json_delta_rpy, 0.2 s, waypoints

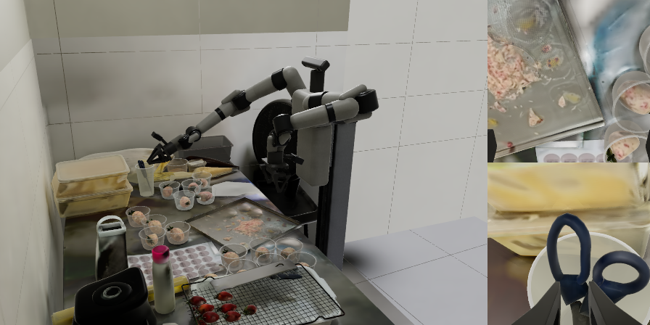R 670 -312 167, 89 8 -44, 9 -100 0, 16. L 310 289 233, 1 0 -100, 0 100 0, 89. Camera 941 1622 858, -34 -88 -34, -93 36 0

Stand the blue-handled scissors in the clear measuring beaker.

{"right": {"position": {"x": -13.9, "y": -8.4, "z": 5.2}, "rotation": {"roll": -0.3, "pitch": 0.2, "yaw": -0.9}, "grip": 0.20}, "left": {"position": {"x": 0.1, "y": -0.1, "z": 0.1}}}
